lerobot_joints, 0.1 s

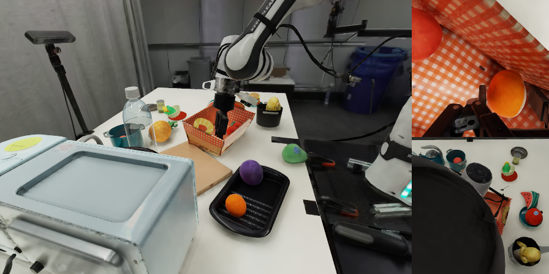R joints -42 21 31 -132 12 154 -40, 534 -60 53, 10 25 -96, -29 93 21, 54. Camera 412 573 434, 22 -84 -50, -97 -24 -3
{"j1.pos": -41.7, "j2.pos": 21.1, "j3.pos": 30.6, "j4.pos": -132.5, "j5.pos": 11.9, "j6.pos": 153.5, "j7.pos": -39.7, "grip.pos": 61}

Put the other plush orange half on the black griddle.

{"j1.pos": -42.0, "j2.pos": 22.8, "j3.pos": 30.7, "j4.pos": -131.3, "j5.pos": 12.0, "j6.pos": 153.5, "j7.pos": -41.6, "grip.pos": 62}
